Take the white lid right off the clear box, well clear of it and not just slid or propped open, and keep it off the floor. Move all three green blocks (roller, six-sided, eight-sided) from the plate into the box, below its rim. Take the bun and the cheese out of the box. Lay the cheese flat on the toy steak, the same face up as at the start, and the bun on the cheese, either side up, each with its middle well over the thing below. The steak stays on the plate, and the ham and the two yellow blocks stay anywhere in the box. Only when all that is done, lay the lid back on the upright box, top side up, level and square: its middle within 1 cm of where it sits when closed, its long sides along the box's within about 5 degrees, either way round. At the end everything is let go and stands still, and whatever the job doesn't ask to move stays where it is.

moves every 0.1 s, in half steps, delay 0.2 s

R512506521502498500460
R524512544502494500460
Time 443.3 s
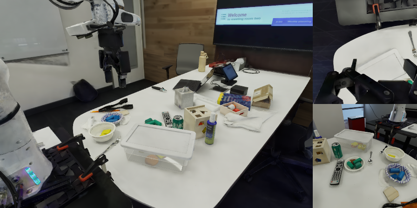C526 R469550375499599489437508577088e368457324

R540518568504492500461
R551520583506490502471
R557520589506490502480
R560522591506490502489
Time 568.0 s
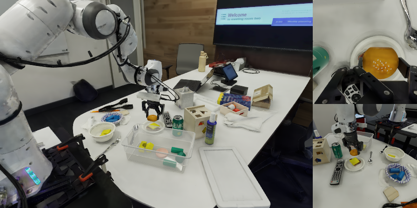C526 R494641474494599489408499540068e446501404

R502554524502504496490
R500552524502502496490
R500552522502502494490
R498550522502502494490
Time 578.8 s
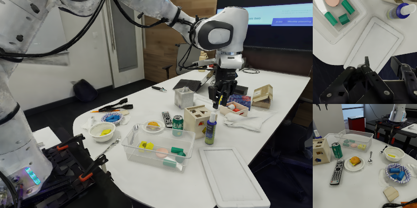C526 R566584405499600501586500551047e454483378

hold
hold
hold
hold
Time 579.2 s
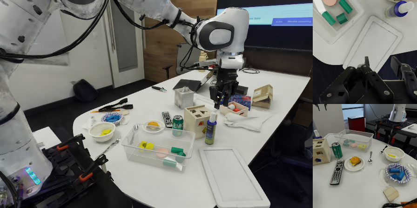C526 R567585405500600500587500550047e455484379

hold
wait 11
R493522491500506500489
R489544483500512500489
R486568475500518500491
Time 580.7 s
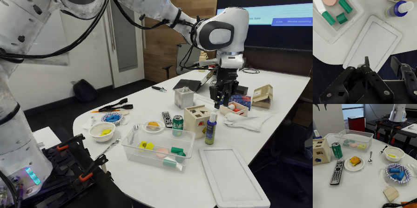C526 R567585405500600500587500550045e454484379

R489584469500524498500
R493588469498524496500
R495592467498526496500
R497596468499526494500
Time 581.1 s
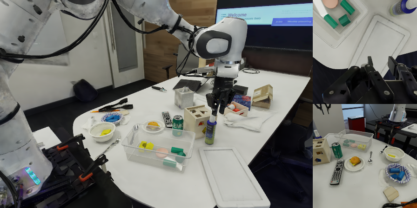C526 R563593402497600500591502542035e455485379

R499594470499526494500
R499594468499526494500
R499594468499526494500
R501592468499526494500
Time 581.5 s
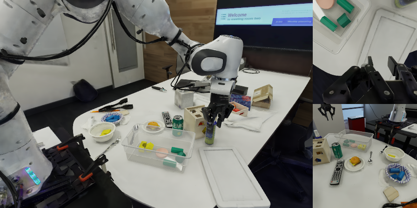C526 R560606397497600500595502530035e456487380

R501594468499528494500
R501596468498530496500
R503592470498530496500
R506596476499526494500
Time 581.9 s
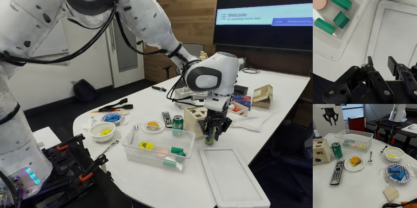C526 R558619393497600500599502517035e458491381

R510600481499520494500
R511598487499516494500
R513600493501510494500
R518594502501506494500
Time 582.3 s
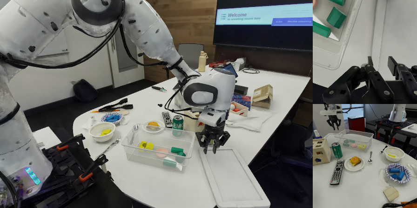C526 R555632388497600500600503504035e461497382

R524584506502504494500
R527572508
R529556509
R529548509
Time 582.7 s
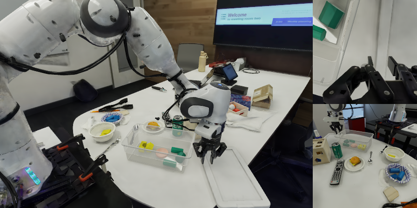C526 R554644387497600499600503501035e464504383

R527542508
R527538508
R525538508
R525536508
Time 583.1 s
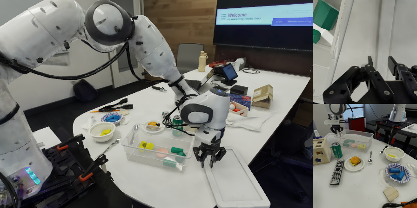C526 R554649387497600499600503501035e465509383

R523536508
R523536508
R523532508
R523526508
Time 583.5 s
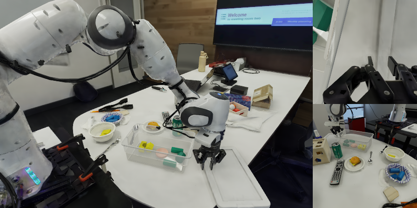C526 R555652387497600499600503501035e466511383

R524522506
R521518508
R521516508
R518514506
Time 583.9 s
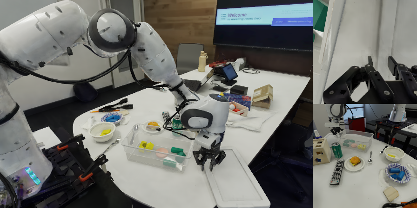C526 R555654387498600499600502501035e466513383

R512512503
R506506501
hold
hold
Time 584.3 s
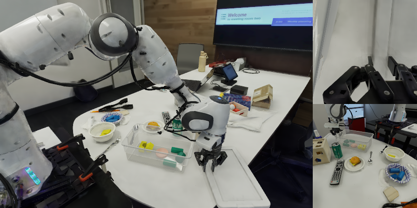C526 R557656388500600500600500500035e467515382

hold
hold
R496498500
R496498498
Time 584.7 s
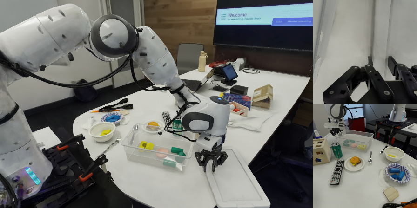C526 R558657388500600500600500500035e468516382

R496498498
R496498498
R496498498
R496498498
R496498498
R496498498
R496498498
R496498498
R496498498
R498498500
R498496500
hold
R500500500
R500502500
R500504500
R500508500
R500510500
R502512500
R502514500
R502516500
R502516500
R504516500
R504514500
R506514502
R506512502
R508508503
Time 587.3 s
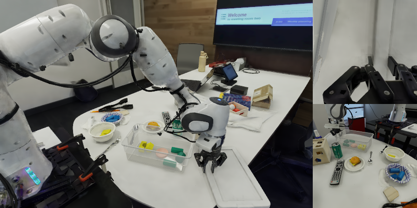C526 R557657388499600500600501500035e468516382

R510506503
R510504503
R508502501
R504502498
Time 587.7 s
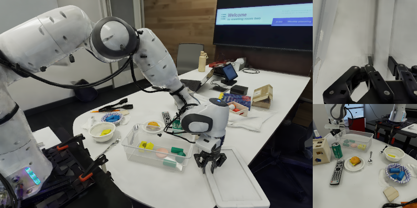C526 R557658388500600500600500500035e468517382

hold
hold
R498502500500500502465
R498502500500500502465
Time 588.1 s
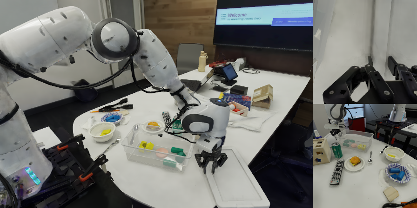C526 R558659388500600500600500500035e468518382

R496502500500500502469
R494504499500500502476
R494504499500500502476
R494504499500500502476
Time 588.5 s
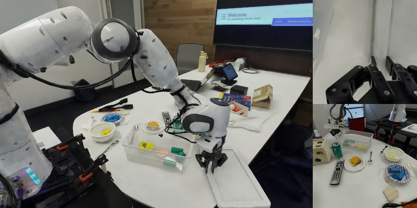C526 R558658388500600500600500500024e468517382

R494504499
R494504499
R494504499
R494504499
R494504499
R494504499
R494504499
R494504499
R494504499
R494502499
R494504499
R494504499
R495478490
R494452479
R494414455
R494376433
R489338443
R479360464
R471350486502496504490
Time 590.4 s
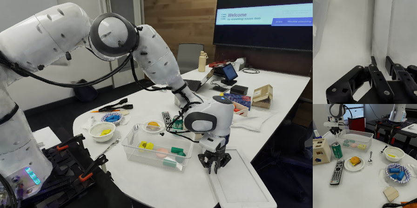C526 R561652382502600499600498499024e468513380

R464346499502496504490
R464334499502496504490
R464320499
R462360499
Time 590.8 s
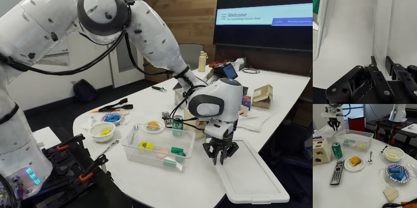C526 R562634379502600499600498500024e464500378

R460360499
R444374497500494504490
R432374498500488504490
R408400500499474506490
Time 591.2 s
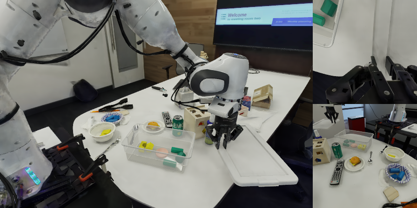C526 R562614379502600500600498501024e458488376

R387426502501462506490
R369454501501452506490
R364470498503448506490
R392476499504462502490
